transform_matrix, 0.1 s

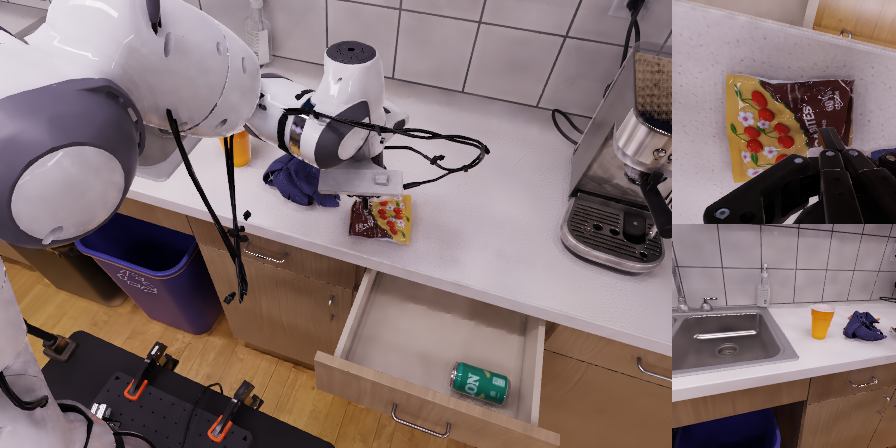R 583 -209 274, 12 -7 -99, -27 96 -10, 0. Camera 3 -385 942, 59 24 -77, 38 -92 0
matrix: -0.955 -0.271 0.121 0.583 -0.281 0.957 -0.071 -0.209 -0.097 -0.102 -0.990 0.274; gripper: 0.000

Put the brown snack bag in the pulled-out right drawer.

matrix: -0.928 -0.336 0.161 0.607 -0.336 0.941 0.027 -0.217 -0.161 -0.029 -0.987 0.285
